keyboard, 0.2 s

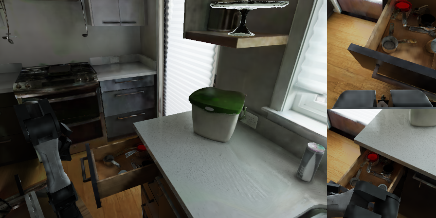R -459 634 730, 49 71 51, 71 2 -70, 0. Camera 603, 0 44 90, 100 -1 0

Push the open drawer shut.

> a1 f29 i2 l2
